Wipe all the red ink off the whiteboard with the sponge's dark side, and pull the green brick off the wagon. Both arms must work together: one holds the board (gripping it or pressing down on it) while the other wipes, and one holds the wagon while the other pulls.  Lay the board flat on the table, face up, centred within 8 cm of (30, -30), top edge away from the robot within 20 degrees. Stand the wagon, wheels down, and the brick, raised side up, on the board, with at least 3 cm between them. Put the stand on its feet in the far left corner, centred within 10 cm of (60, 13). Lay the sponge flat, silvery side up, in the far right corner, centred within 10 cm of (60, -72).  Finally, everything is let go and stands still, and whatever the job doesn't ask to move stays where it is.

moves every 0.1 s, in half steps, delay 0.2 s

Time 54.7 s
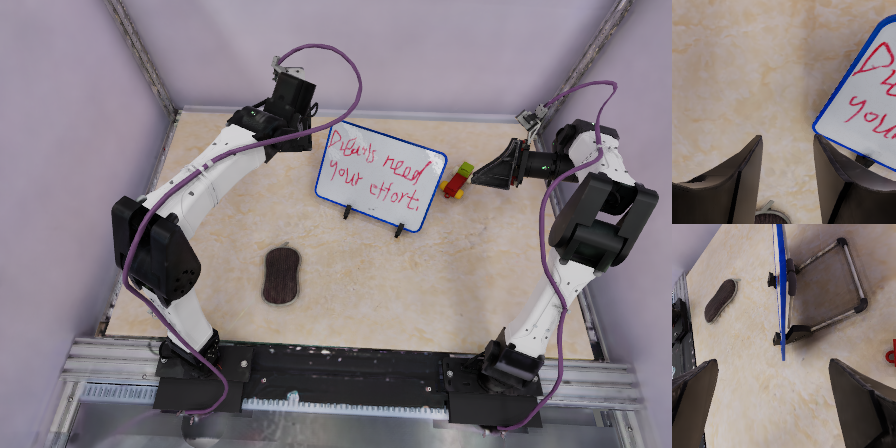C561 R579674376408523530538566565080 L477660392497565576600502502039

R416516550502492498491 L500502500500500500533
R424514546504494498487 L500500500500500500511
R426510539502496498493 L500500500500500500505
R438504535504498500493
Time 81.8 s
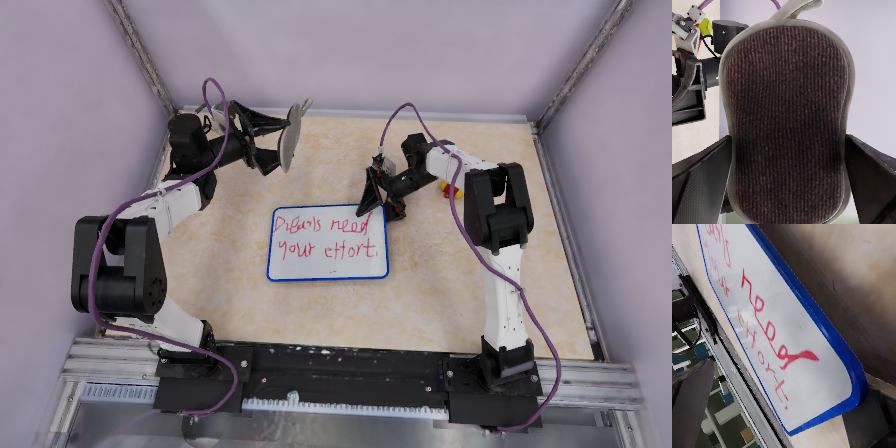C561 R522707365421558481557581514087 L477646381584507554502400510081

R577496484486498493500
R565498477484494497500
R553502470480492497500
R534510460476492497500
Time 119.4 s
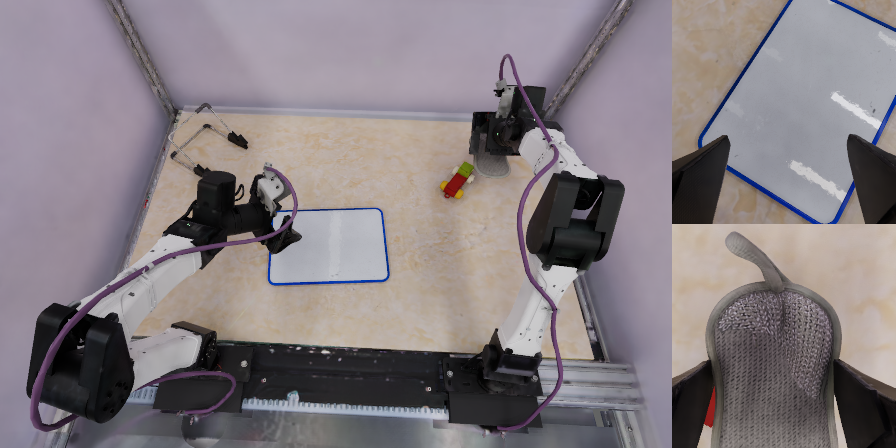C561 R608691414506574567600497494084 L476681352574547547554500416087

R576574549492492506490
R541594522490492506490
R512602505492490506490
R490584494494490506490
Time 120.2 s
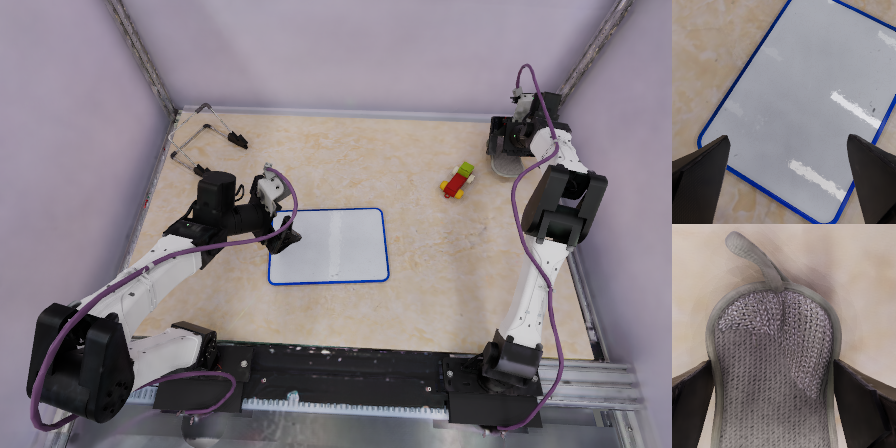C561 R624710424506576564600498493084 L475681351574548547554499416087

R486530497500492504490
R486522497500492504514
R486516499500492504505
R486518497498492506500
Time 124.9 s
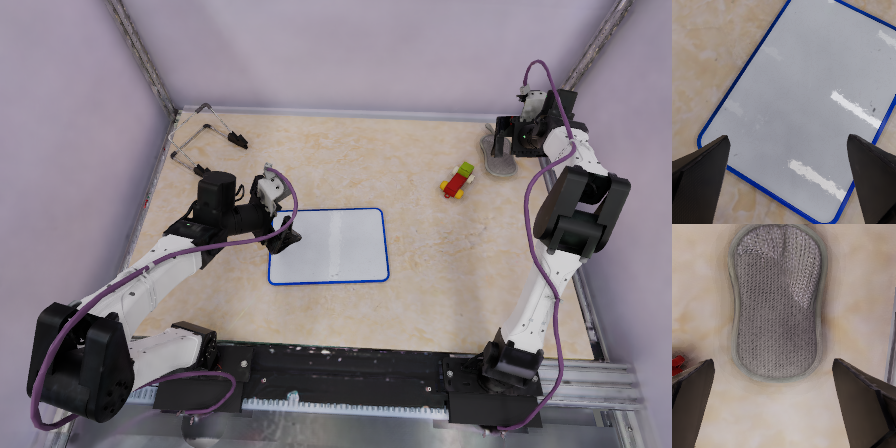C561 R621699413498578563600499504087 L475682351574548547554499416087

R417472474496434500500
R409464476498432500500
R405458478498430500500
R405452482502430500500
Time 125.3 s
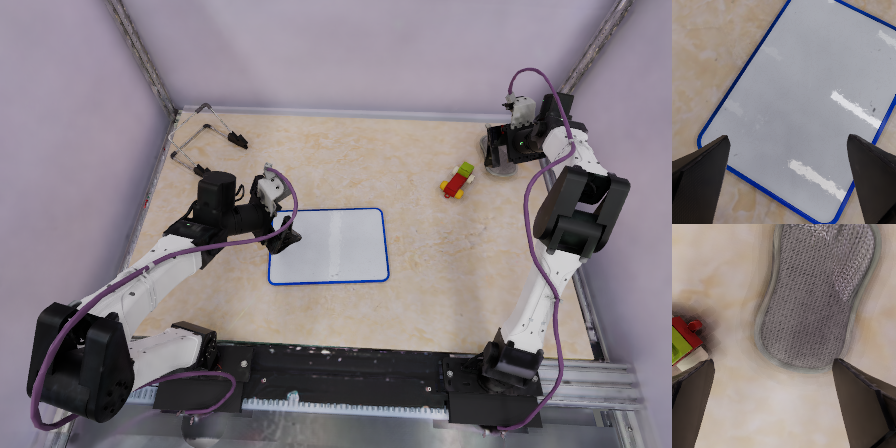C561 R615701410485581557597500526087 L475682351574548547554499416087

R409454482500430500500
R409466476498430502500
R413476472494434502500
R414488468492436504500
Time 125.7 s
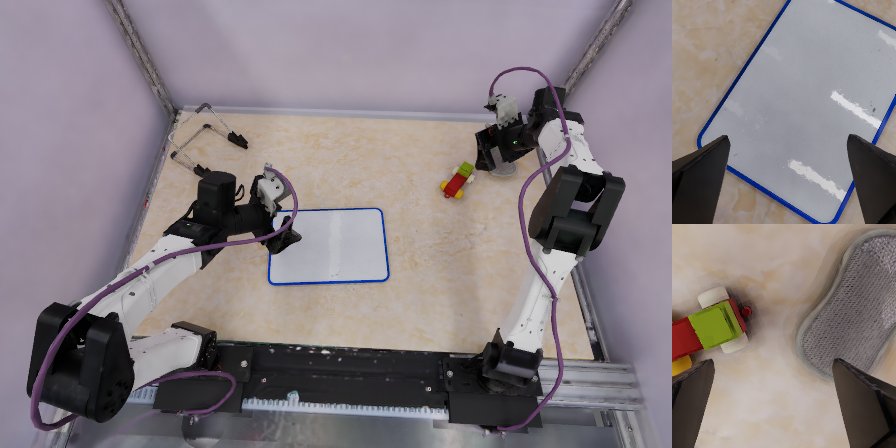C561 R605696408470582549584498555087 L475682351574548547554499416087

R424494467490446504500
R435494471492454506500
R449492476494468506500
R459488482496478506500
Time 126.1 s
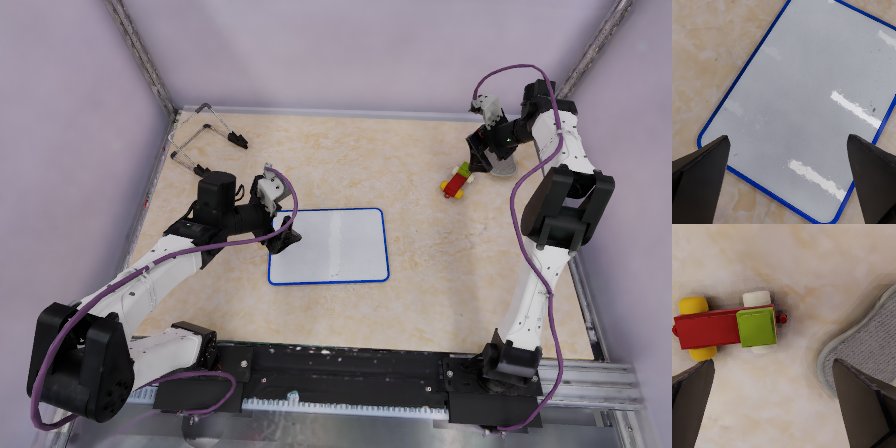C561 R598695406461583539570499572087 L475682351574548547554499416087

R465488488498486506500
R468488493500488508500
R468486497500490508500
R468486497500490508500
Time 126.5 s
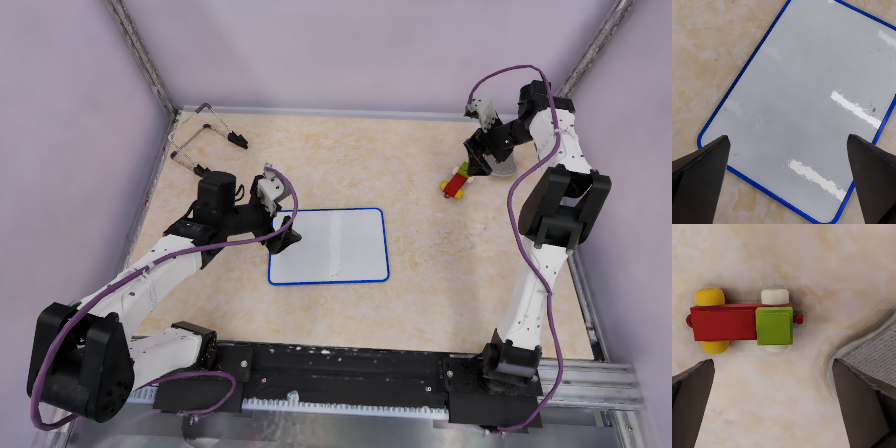C561 R596696404459584534565501576087 L475682351574548547554499416087

R472486497500492506500
R480492497500494506500
R492500496
hold
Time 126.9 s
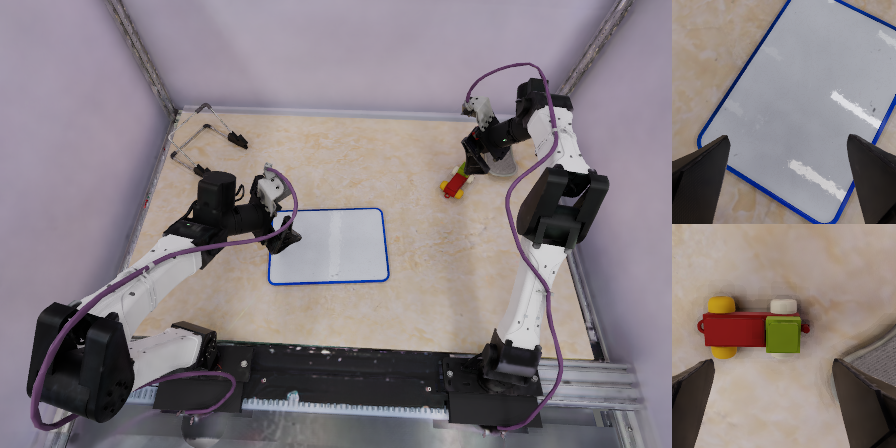C561 R593694404455583533562502579087 L475682351574548547554499416087

R504500500
R506500502
R506500502
R506500502
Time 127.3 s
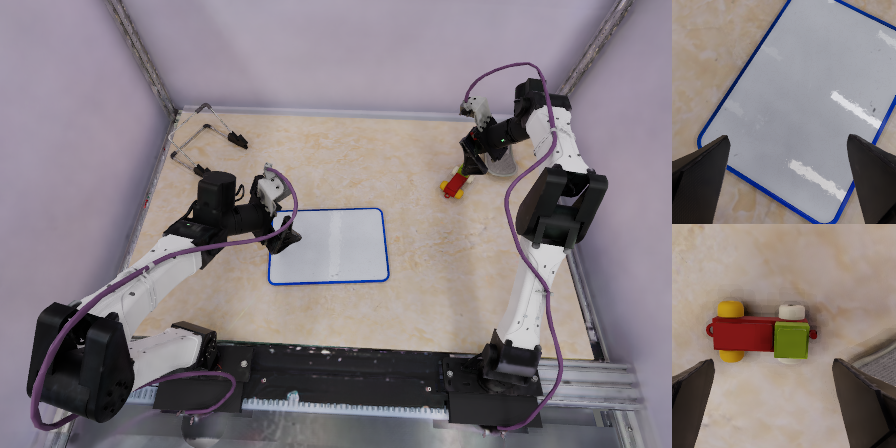C561 R591694404453583532560503580087 L475682351574548547554499416087

R504502502
hold
R508522510500504498484
R515544517500506498484
R517560521502506498478
R515570519500506498489
R514564509500506498489
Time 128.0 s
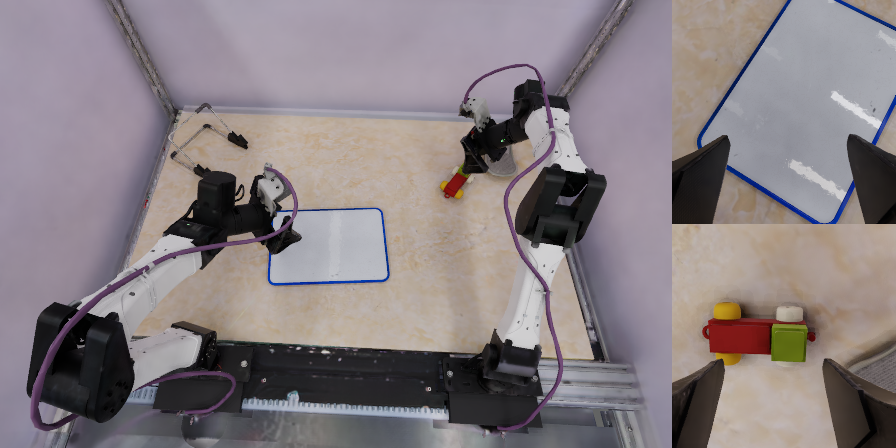C561 R592696405453582532560503580071 L475682351574548547554499416087

R512554505
R512536503500506498490
R512520503502506498492
R512512503502506498494
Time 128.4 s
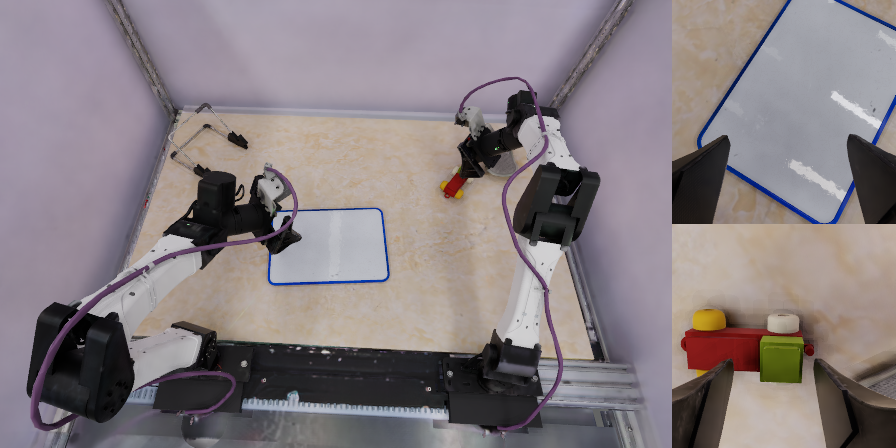C561 R592705406453583532560503580056 L475682351574548547554499416087

R512512499
R512510497498506498500
R512508495498506498500
R512506495498506498460
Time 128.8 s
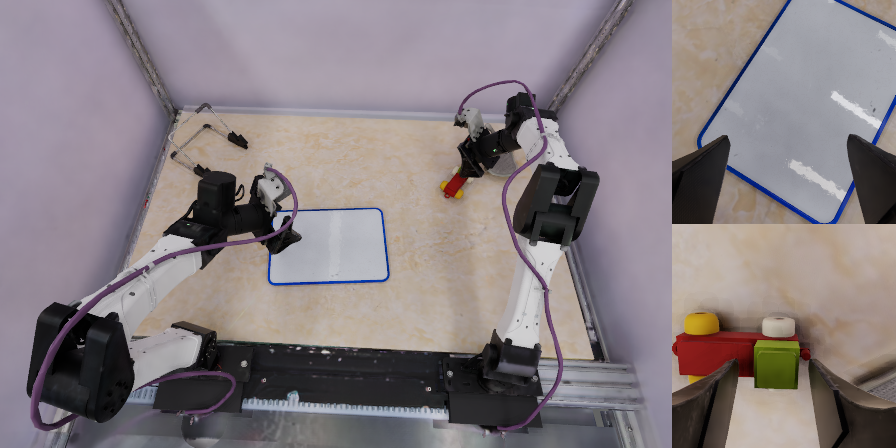C561 R592706407454582533561502580051 L475682351574548547554499416087

R510504496498504498460
R510500500500504498460
R504506492496502498470
R500502494496500498470
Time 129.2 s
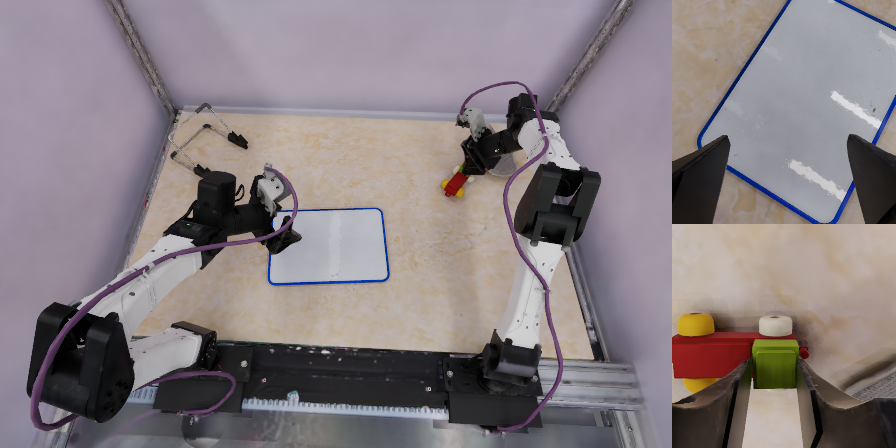C561 R593706407454582535562502578031 L475682351574548547554499416087

R500502494496500498470
R498480494
R498456492
R467440477498504498490
R437424469502506500490
R394430453504508502490
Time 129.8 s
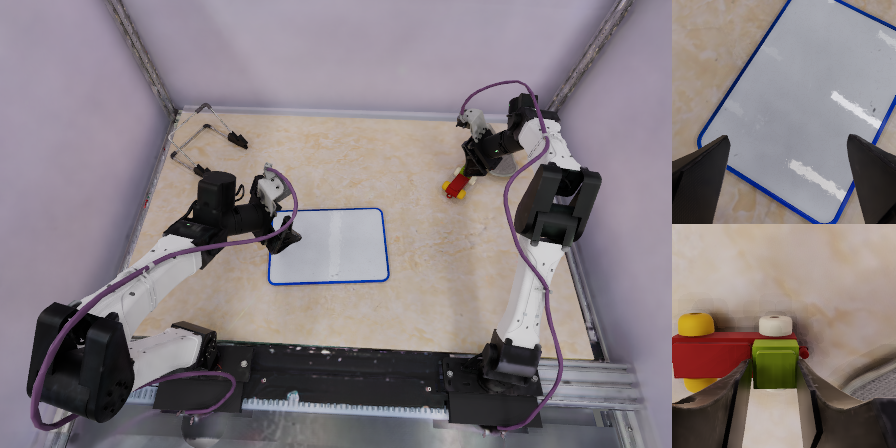C561 R594706405456584532564504577031 L475682351574548547554499416087

R362424452512510501490
R342430457518512501490
R344442463522516501490
R355450471522520503490
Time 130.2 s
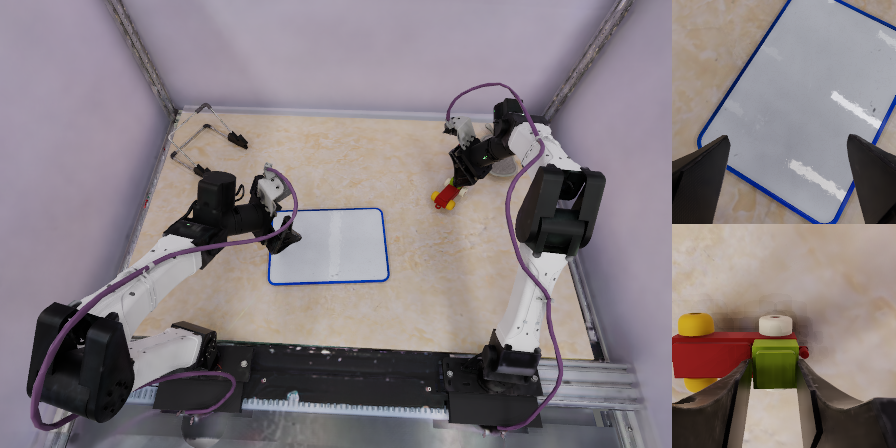C561 R581703393458586527566509574031 L475682351574548547554499416087

R359456472522522503490
R359456472520524503490
R355454471520524505490
R352452467520524505490
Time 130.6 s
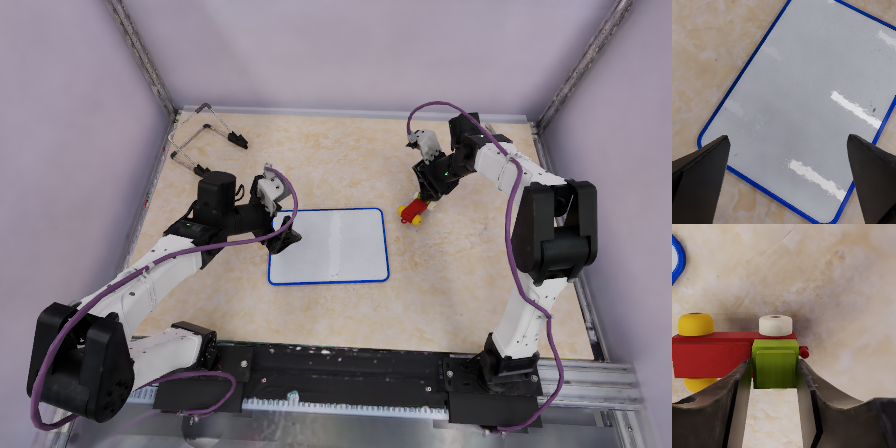C561 R556701380462587531571506570031 L475682351574548547554499416087

R354454465520524507490
R354454463518526507490
R354456461518526507490
R352456461516528509490 L510514496502500498492
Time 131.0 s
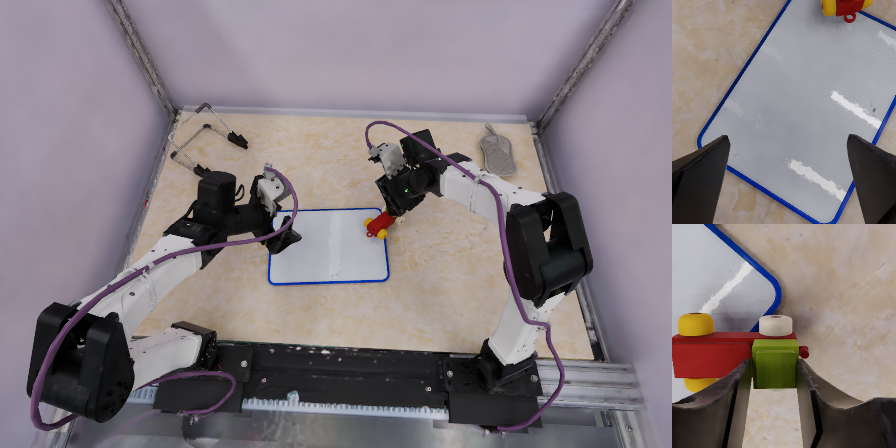C561 R534700369467588535575503566031 L475682351574548547554499416087

R352458457516528509490 L520530491504500494492
R358466460515528511490 L529548487506500492484
R358472468515528511490 L541554486507500488489
R399500491512522509490 L546548492511500485482
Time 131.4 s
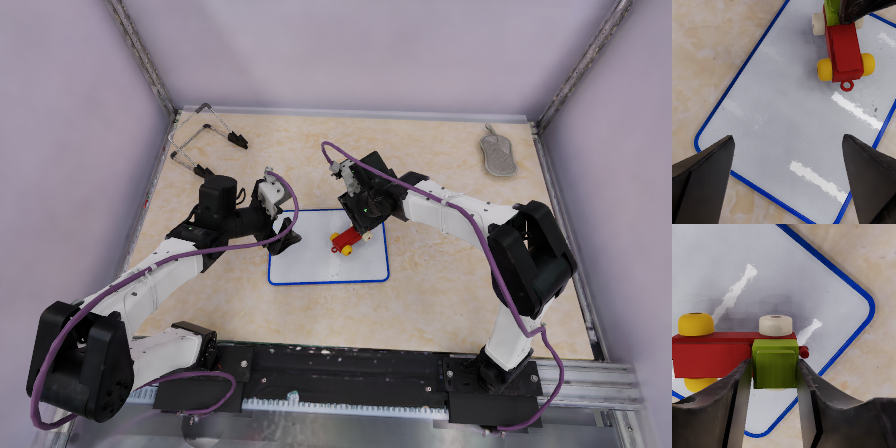C561 R515699358470587539579500561031 L476685350575547547554499416079

R438528509510518508490 L548540500515498483488
R473532521510514508490 L542524506515496483486
R481526527512510509490 L539510510517496483493
R481512525510506510490 L527490515517496485495
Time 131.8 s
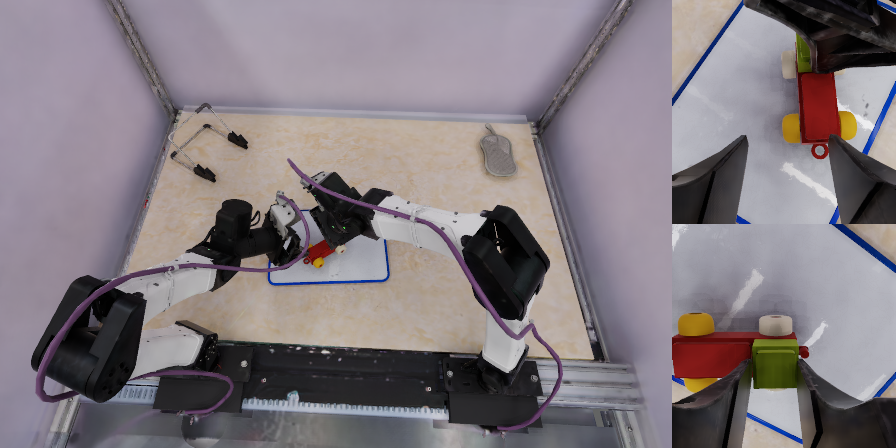C561 R502703352473586542584500555031 L482699345577545545552497415057

R477498525510504510490 L519478517516496489500
R481496521508502508490 L513476513512496491500
R483496519508502506490 L508480510508498496500
R485496517508502506490 L508488504
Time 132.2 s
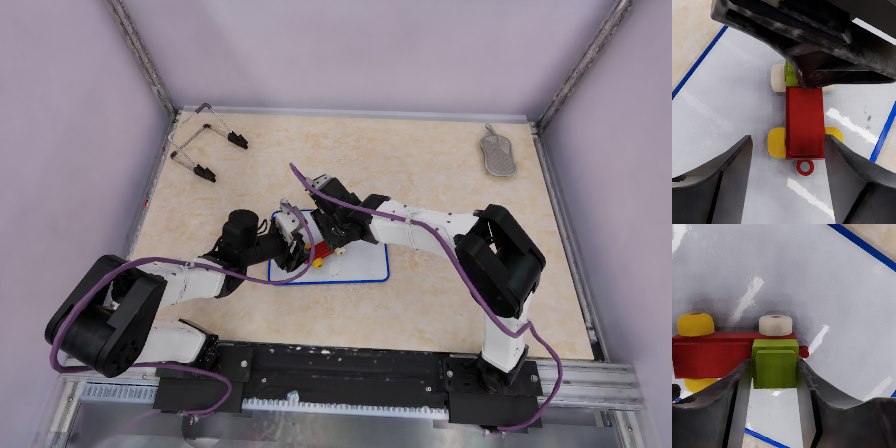C561 R501705353472585544585500553031 L485699347578539549554499416053

R485496517508502506490 L506492500
R487494515506500504490 L506492500
R490496510 L504492502
R492494506 L500494502
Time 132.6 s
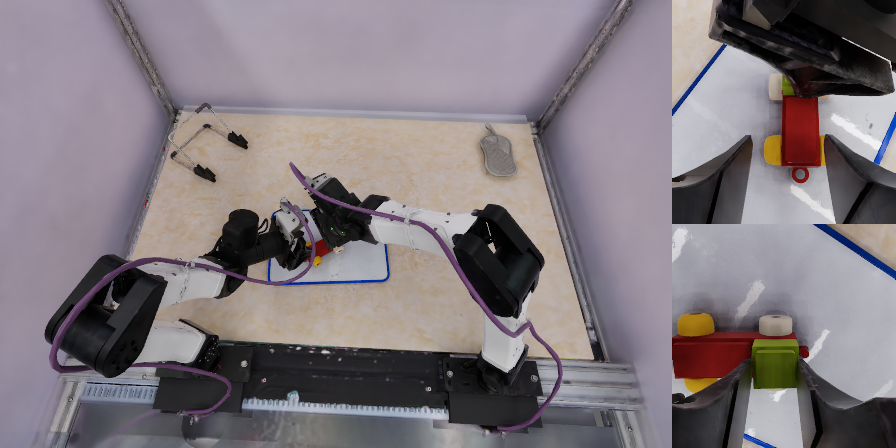C561 R501705354472584546585500552031 L485699347578538550554500416053

R494494504 L500494502
R496496502 L500494502
R496496502 L500494502
R496494502 L500496502
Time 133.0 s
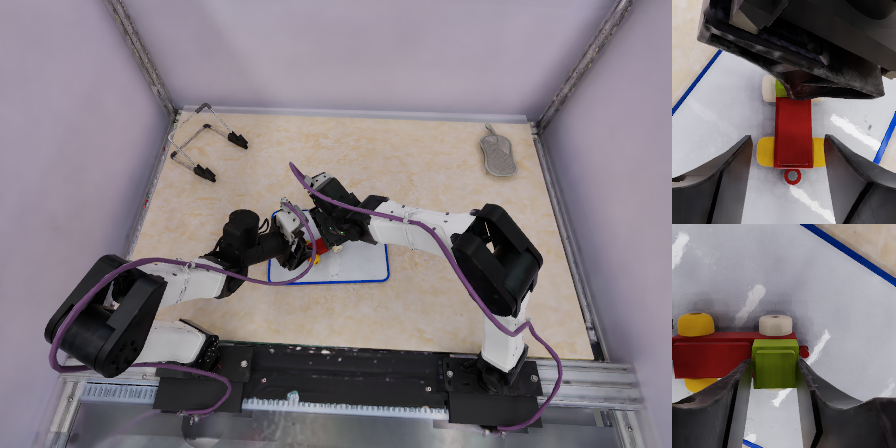C561 R500705355471583547585500552031 L486699347578538550554500416053

R496496502
R498494502
R500494500
R500496500
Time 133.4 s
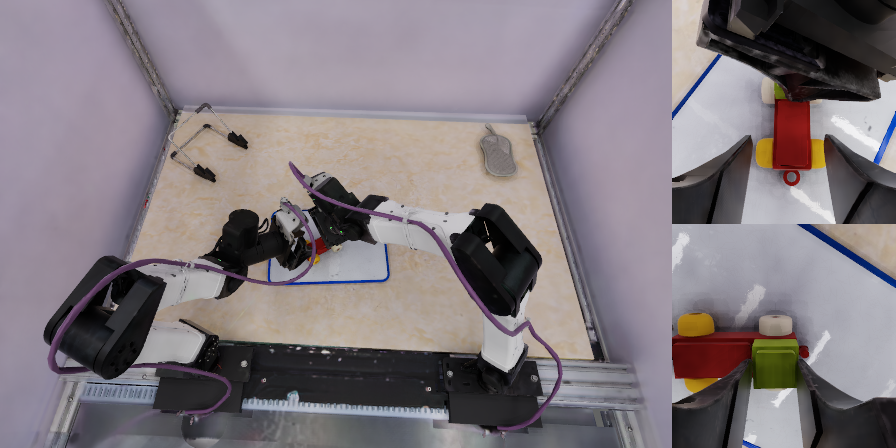C561 R500705355471583547585500552031 L486698347578537550554500416053

R500496500
R500496500
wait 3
L508512504
L514524509
L521536513
L525544513
L523530515
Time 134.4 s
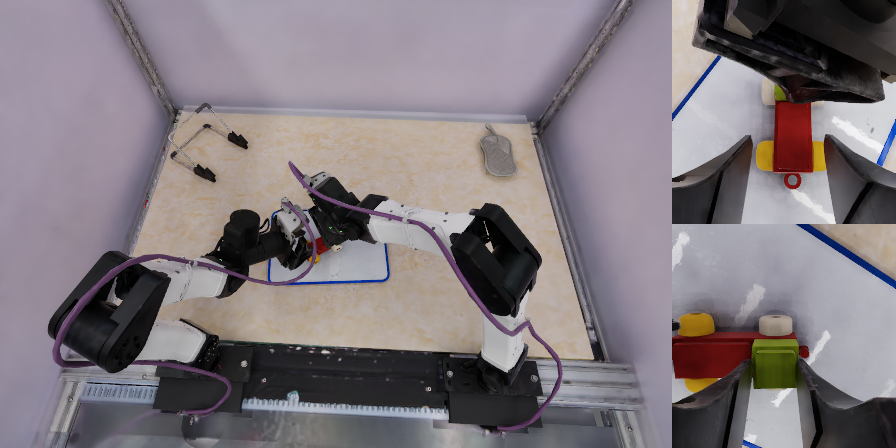C561 R500705355471583547585500552031 L487701348578538549554499416053

L521520517506498496500
L517510517506498496500
L515514515
L510512510502498500494
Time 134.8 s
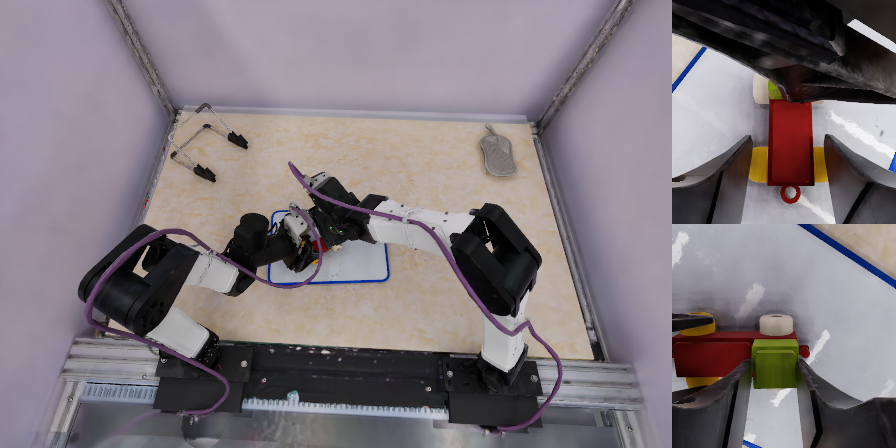C561 R500705355471584547585500552031 L489706349579538549553499415053

L508510506500498500494
L504508502
L502508500
L502508500
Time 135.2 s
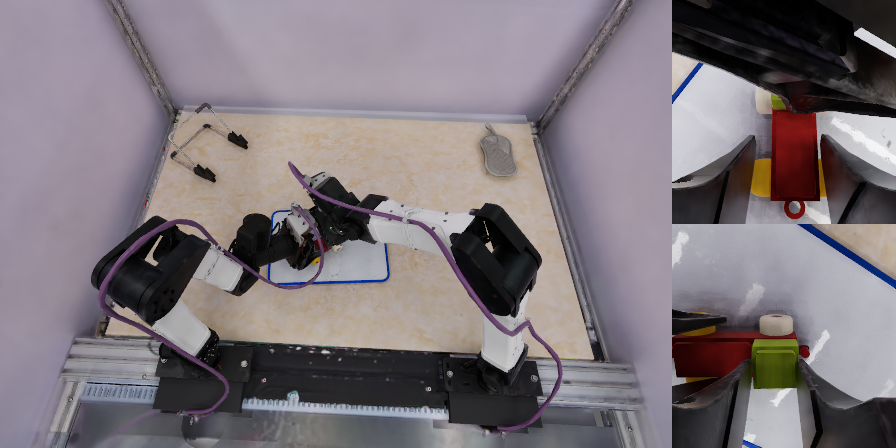C561 R500705355471584547585500552031 L490707350579536550553500415047

L502508500
L502508500498498502460
L502508500498500502460
L498508500498498502464
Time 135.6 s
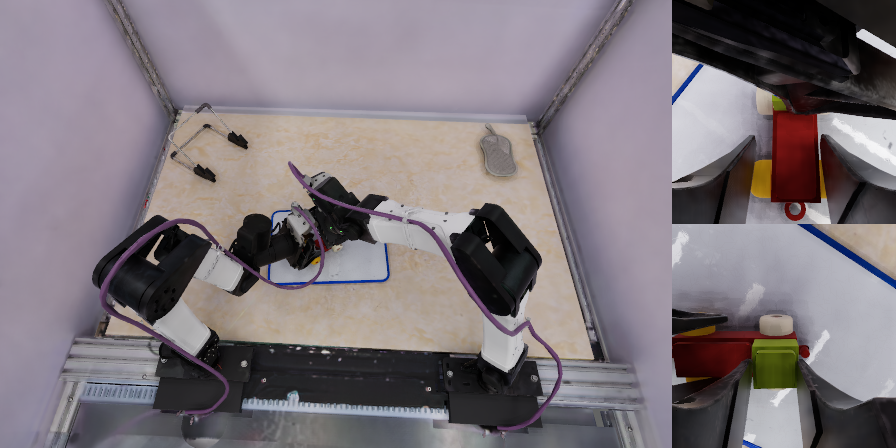C561 R500705355471583547585500552031 L491707350579536549553499415036

L494508502498498502468
L494508502498498502468
L494506500498498502468
R500492498 L492512498
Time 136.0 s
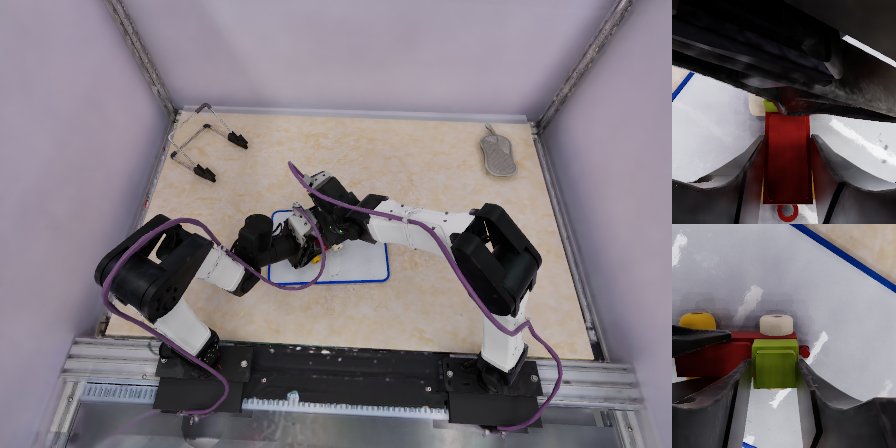C561 R500705355472583548585499552031 L491707350580535549553500415033

R500486496 L490516494
R500480496 L490520490
R500474496 L487524487
R502464500 L485524485496498504490
R500456500 L483526483494498504490
R514450507 L485520485492498506490
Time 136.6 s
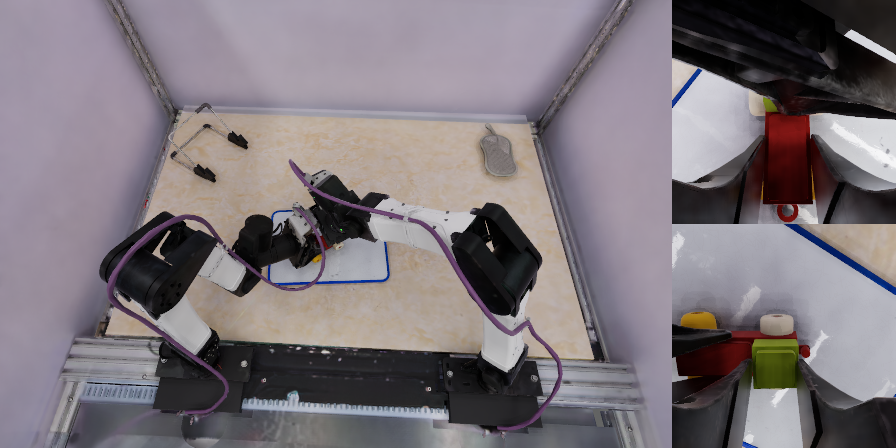C561 R501704356473584548586499552031 L492707351580533549552501415033

R529450515 L489516488492498506490
R541462518 L492512490492498506490
R547474522 L492508494492498506490
R537486516 L492508494492498506490
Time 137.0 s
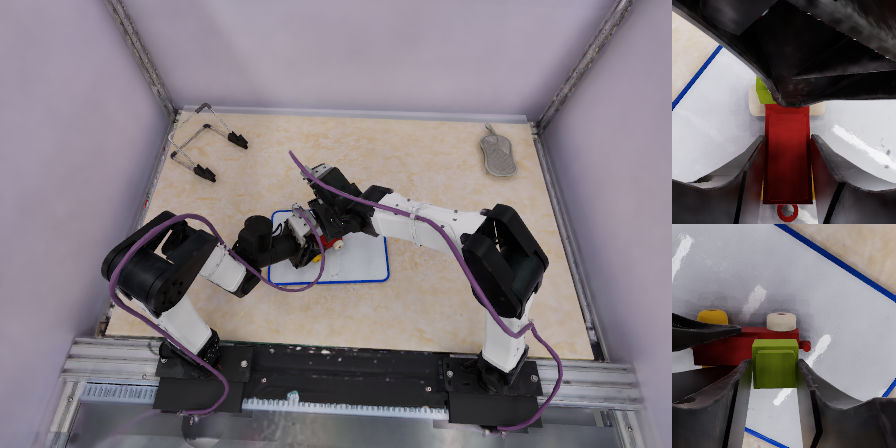C561 R501698357470583547585501552031 L492707351580533550552501415033

R522492507 L490508494492498506490
R512494499 L492508492494498506490
R508494498 L490508492494498504490
R506494500 L492508492496500504490
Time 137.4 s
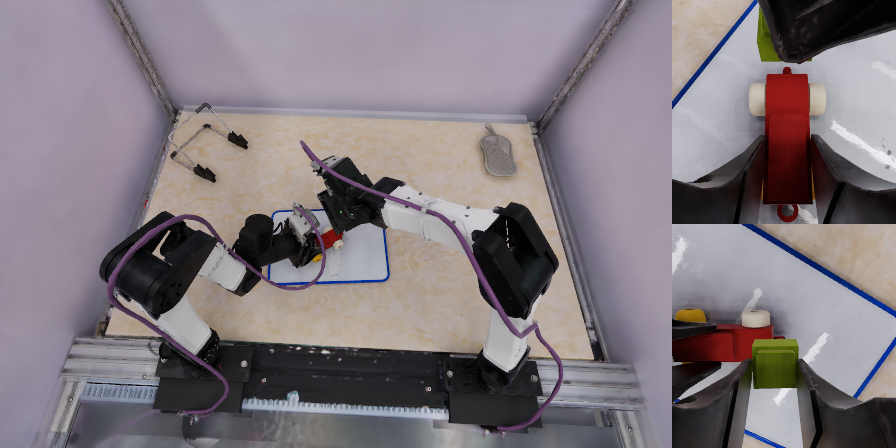C561 R505697359471583547585501552031 L492707351580534550553500415033

R506496502 L492508492
R504500502 L494508490
R504504502 L496508490
R504504502 L496508492
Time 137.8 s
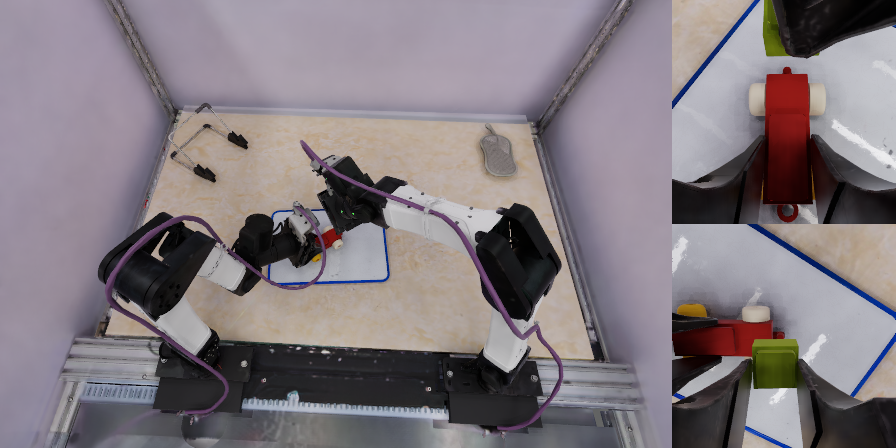C561 R505695359470583547585501553031 L491707351579535550554500416033

R504504500 L498506492
R502504500 L498506492
L498506492
L498506494
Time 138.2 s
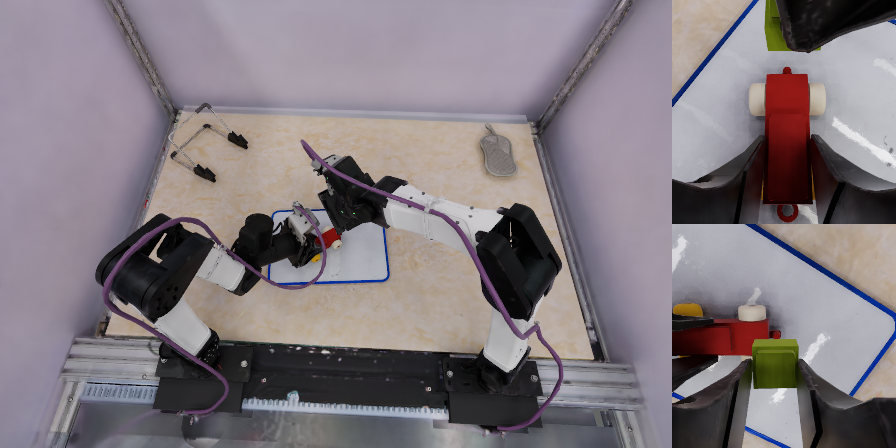C561 R506695359470583547585500553031 L491707351579536550554500416033

L500506494
L500506494
L500506494
L500506494
L500506494
L498506494
L500506494
L500506494
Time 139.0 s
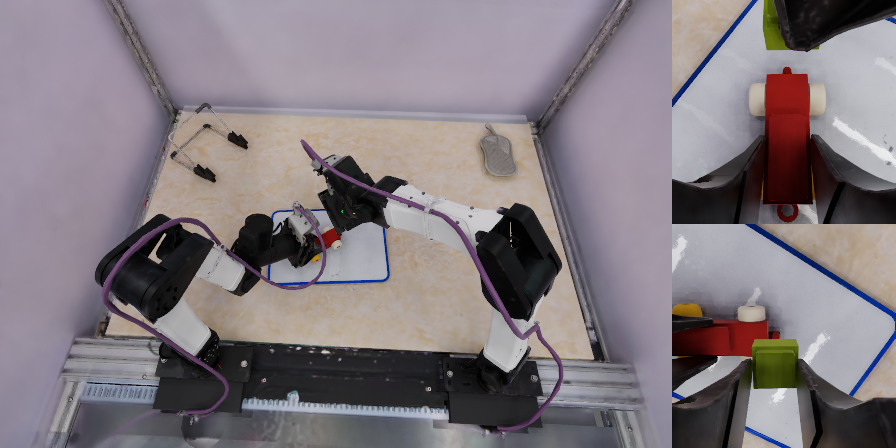C561 R506695359470583547585500553031 L491707351579536550554501416033

L500506496
L500506496
L498506496
L500506496
L500506496
L500506496
L500504496
L498504498
R515506483 L498504496
R531510467 L500504498
R555514439 L500504496
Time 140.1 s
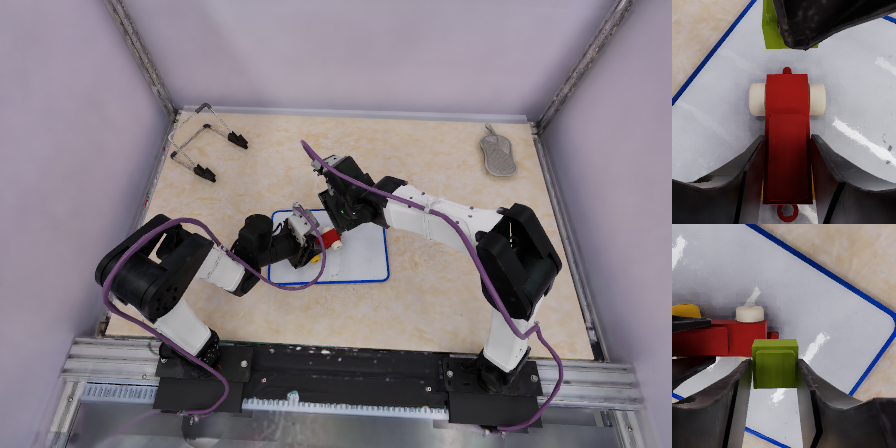C561 R506696359471583547585500553031 L491707351579536550553501415033

R569502427504500506490 L500504498
R571494423508500510490 L498504498498500500540
R569494423510500510490 L498504498498500500540
R542518450508500510490 L500504498498500500540
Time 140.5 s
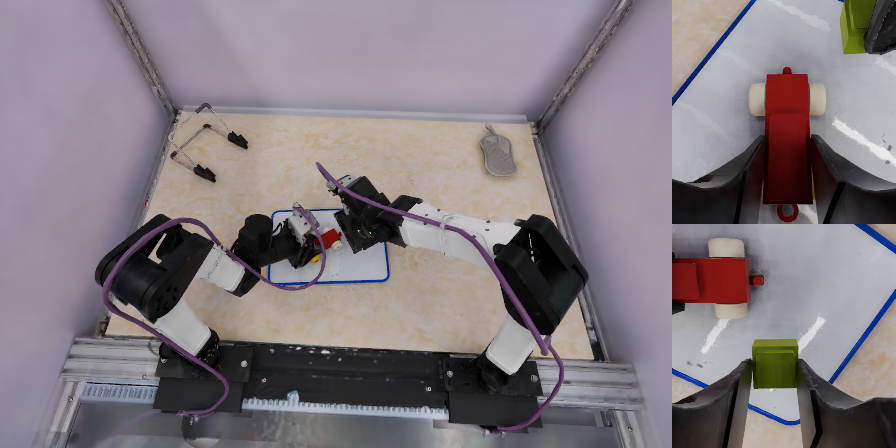C561 R519701345474586544585499553031 L491707350579536550553501415034

R521544473506500508490 L502494508502498498520
R498552498504502506490 L502492510502496498515
R486550507504500506490 L505488512504496498510
R481536513504500506490 L509470522512496493500
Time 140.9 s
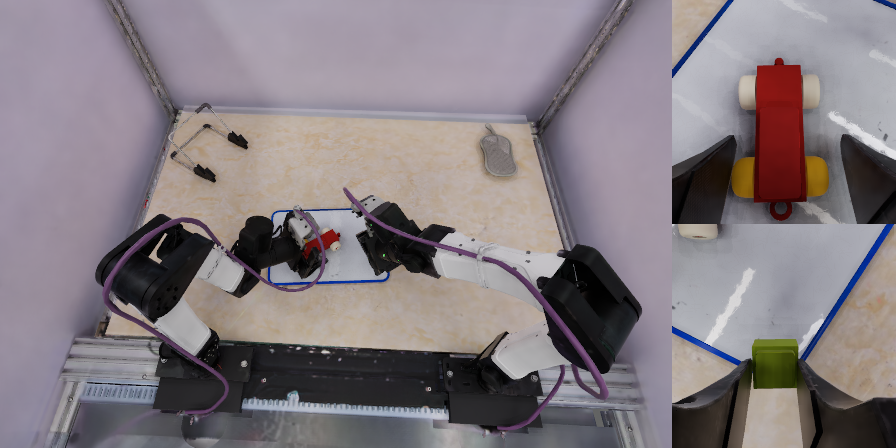C561 R528706337473585545585499553031 L490711347578541546552497415087

R483528513504500506490 L509470522512496493500
R484518509504500504490 L507470524512496493500
R486512507 L507470522512496493500
R490508504 L507452522512498493500
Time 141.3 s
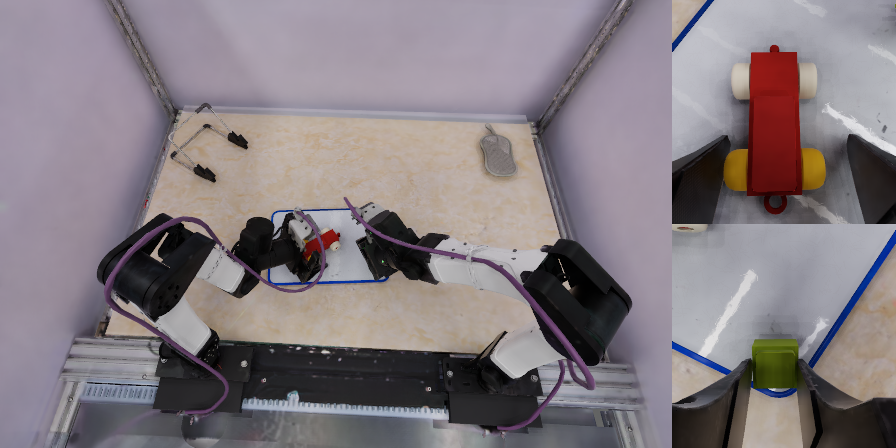C561 R527710337472584547585500553031 L490711347578541547552497415087

R492508504 L509434518512500493500
R494510502498500502531 L498408510510500494500
R494510500498500500531 L488400497506502498500
R494510498498500500530 L461406474
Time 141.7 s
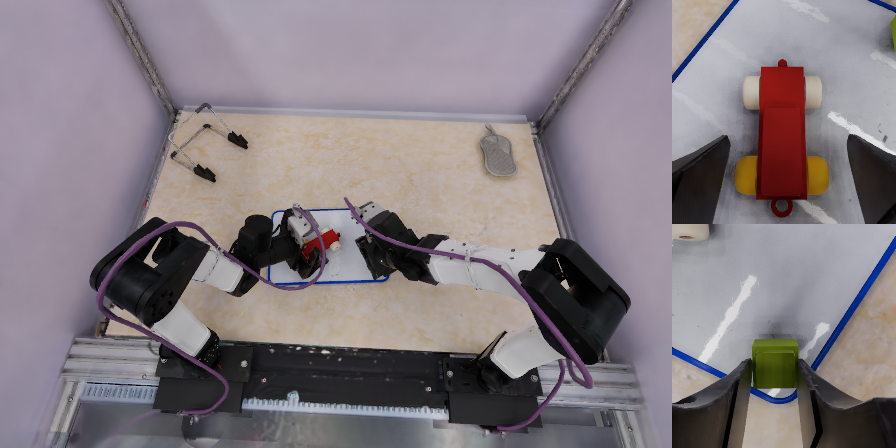C561 R526710338471583548585500552031 L491703350579536550554500416087

R496506498 L440416459492502504500
R496482500 L440444451486504507500
R498462502 L454470450484508509500
R504436498 L478504459482512511500
